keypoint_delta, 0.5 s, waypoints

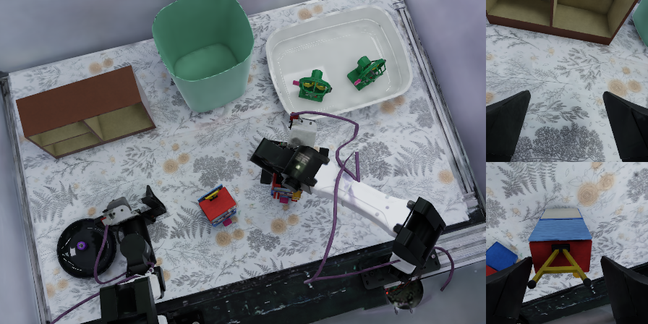R 117 1244 257, 9 93 36, 99 -4 -16, 91. L -283 1315 222, -33 19 92, 91 -18 36, 92. Camera 1387, 0 97 23, 100 0 0

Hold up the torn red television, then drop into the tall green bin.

R501519513493494509493502510 L500500500
